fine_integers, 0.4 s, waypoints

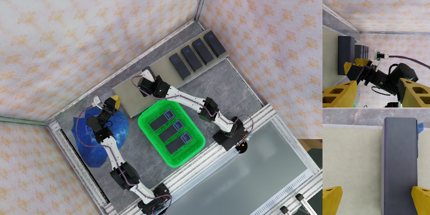R 514 -118 116, 47 -8 -88, -12 -99 2, 85. L 549 76 219, 26 -96 -5, 3 -4 100, 51. Camera 241 35 1424, 10 -9 -99, -66 -75 0
51355,-11813,11643,29926,-1655,7495,8520,54942,7616,21886,16075,2320,1879,5116

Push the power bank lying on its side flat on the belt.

52622,-15114,10265,29717,-1890,8833,8556,54927,7624,21891,16075,2322,1875,5161
